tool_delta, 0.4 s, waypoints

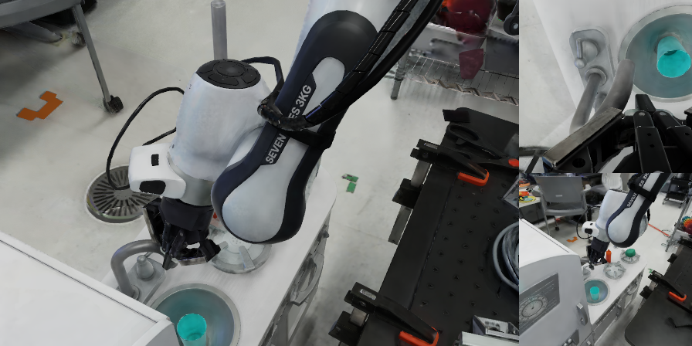R -136 682 409, -30 95 -13, 78 16 -60, 0. Camera 820, 0 76 65, 100 0 0

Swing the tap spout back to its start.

R511475497501496499500
